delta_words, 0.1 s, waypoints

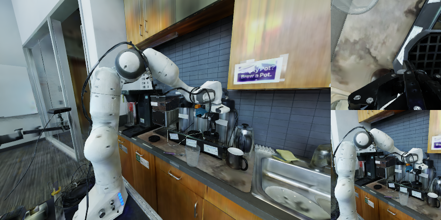R 298 298 634, 7 100 6, 31 -8 95, 1. Camera 625, 0 19 98, 100 2 0

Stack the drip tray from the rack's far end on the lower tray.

R left 106 up 11 away 3 cw 3 tipright 1 close 1
